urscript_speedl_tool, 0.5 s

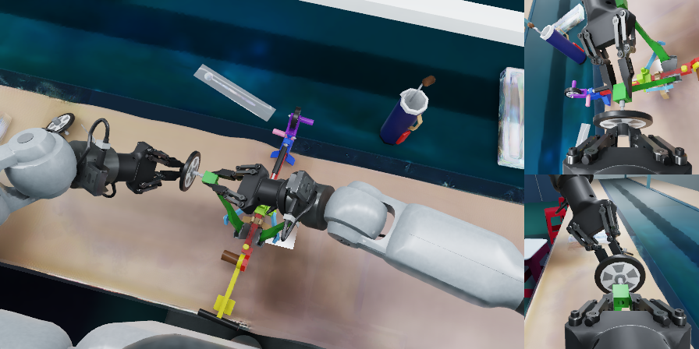R -99 844 248, -82 47 32, 37 2 93, 22. L -153 844 268, 63 75 21, -31 49 -82, 16. Camera 1060, 0 96 29, 100 0 0

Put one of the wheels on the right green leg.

speedl(in_tool([0.000, 0.002, -0.001, 0.00, 0.00, 0.00]), a=5) # right
rq_move(214) # right
speedl(in_tool([0.021, -0.001, 0.013, 0.00, 0.01, 0.00]), a=5) # left
rq_move(255) # left
